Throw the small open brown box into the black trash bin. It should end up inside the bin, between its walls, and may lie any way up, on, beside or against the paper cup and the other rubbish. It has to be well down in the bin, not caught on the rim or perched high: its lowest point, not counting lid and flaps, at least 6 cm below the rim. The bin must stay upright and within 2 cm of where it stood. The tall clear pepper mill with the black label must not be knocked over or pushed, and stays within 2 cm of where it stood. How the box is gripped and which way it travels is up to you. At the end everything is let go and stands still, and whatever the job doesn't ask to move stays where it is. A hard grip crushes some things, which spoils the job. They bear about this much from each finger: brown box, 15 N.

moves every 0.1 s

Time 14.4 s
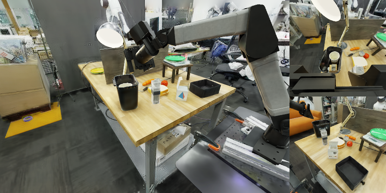C530 R486552403462547579589497545075

hold
hold
hold
hold
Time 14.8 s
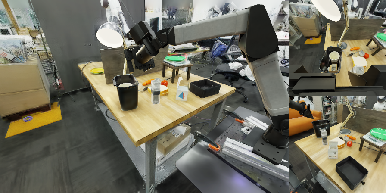C530 R486552403462547579589497545075

hold
hold
hold
hold
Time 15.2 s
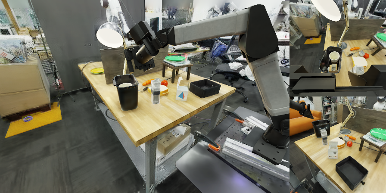C530 R486552403462547579589497545075

done
